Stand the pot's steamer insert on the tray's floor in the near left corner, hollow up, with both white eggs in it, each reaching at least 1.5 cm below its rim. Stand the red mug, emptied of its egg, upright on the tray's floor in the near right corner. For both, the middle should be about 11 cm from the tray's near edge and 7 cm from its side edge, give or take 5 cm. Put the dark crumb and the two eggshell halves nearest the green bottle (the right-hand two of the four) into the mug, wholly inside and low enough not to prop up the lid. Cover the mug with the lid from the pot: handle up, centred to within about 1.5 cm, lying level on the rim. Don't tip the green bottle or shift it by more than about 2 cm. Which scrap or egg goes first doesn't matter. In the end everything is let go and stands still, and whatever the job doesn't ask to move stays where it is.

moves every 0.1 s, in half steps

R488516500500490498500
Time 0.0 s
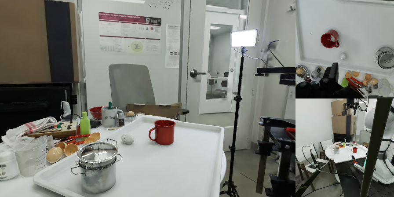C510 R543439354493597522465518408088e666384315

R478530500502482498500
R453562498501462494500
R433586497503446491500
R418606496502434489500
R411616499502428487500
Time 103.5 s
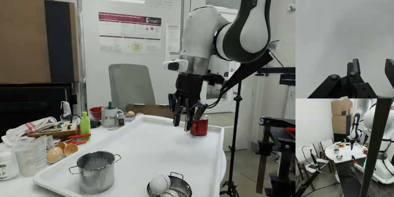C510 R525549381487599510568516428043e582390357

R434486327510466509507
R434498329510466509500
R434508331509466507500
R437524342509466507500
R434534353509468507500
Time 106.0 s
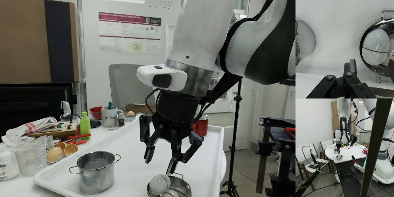C510 R505554336476596512586527456047e568398320

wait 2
R503512493
R506524487
R502538487
R495552493
R488560500
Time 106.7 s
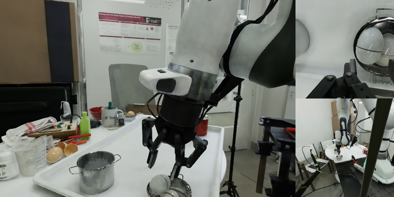C510 R507557334476596512587526458047e567400319

R481564505
R474560504
R474554504
R478542502
R482532499
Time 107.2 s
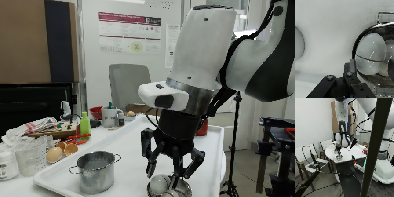C510 R506563335477596512587526458047e563405317

R485526496
R487522496
R487520496
R487520496
R487520496
R487520496
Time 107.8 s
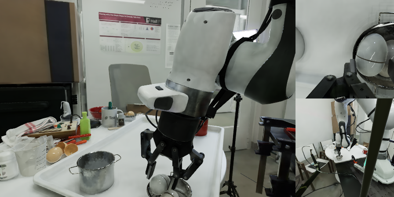C510 R506563335476596512587527458047e562406317

R489518496
R491516495
R493510497
R496504499
hold
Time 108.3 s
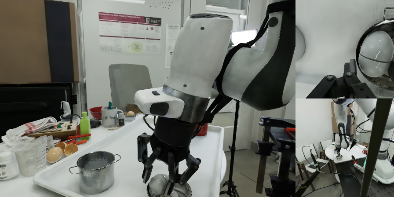C510 R504566335475596512586528457047e561409316

R504502501
R504500501
R506502501500500498509
R506504501500500498509
R508504499500500498514
R508504501500500498507
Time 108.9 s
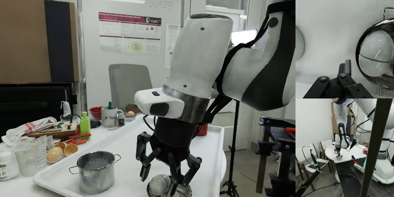C510 R504566334475596512586528457058e561409316

R510506498500500498513
R508504501500500498508
R508506499500500500515
R508506499500500500509
R504502499500500500506
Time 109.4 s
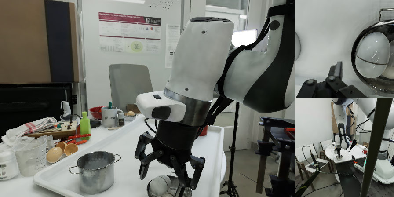C510 R505567334476596512586527457078e560410315

hold
R498494498
R494492499
R500500500500500500500
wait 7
R504488499
R508476497
R506460497
R506446499
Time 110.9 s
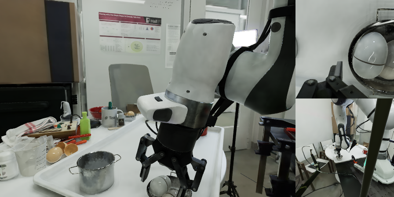C510 R505567334476596512586527457078e560410315

R505438503500500500473
R506438511502500498473
R510448512502500498476
R512460512501498496486
R516470511
